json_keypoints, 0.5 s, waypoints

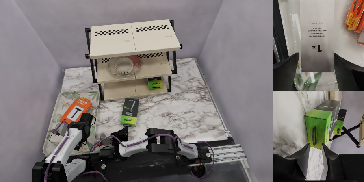R 192 72 48, 93 -4 -37, 37 -9 93, 24. L 154 374 56, 12 69 -71, 98 -20 -3, 71. Camera -140 20 962, 55 -4 -83, -10 -99 -2
{"right": {"points": [80.4, 76.4, 92.2, 183.6, 74.1, 27.0, 199.9, 70.1, 68.1]}, "left": {"points": [139.8, 291.0, 141.4, 198.9, 365.1, 55.0, 109.9, 383.6, 57.7]}}

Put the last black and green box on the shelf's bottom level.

{"right": {"points": [102.6, 68.3, 73.7, 205.6, 64.4, 8.5, 221.8, 60.8, 49.1]}, "left": {"points": [141.1, 281.2, 171.8, 202.9, 354.3, 85.9, 112.6, 373.2, 86.6]}}
